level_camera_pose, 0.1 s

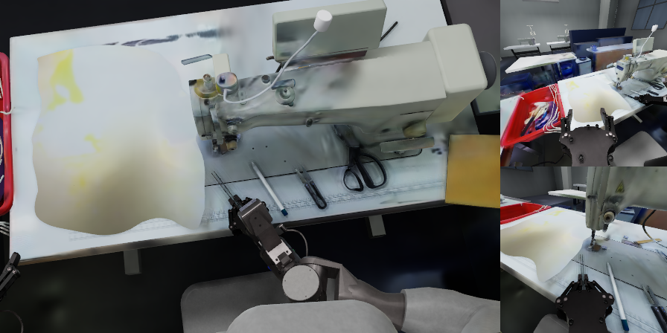R -32 1038 228, -52 45 73, 81 0 58, 6. L -419 817 90, 22 27 94, 97 1 -23, 70. Camera 1057, 0 96 28, 100 0 0
R492760307448545573581500558006 L395704273522527594597501477070

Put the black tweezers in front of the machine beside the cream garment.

R492761307448545573581500558000
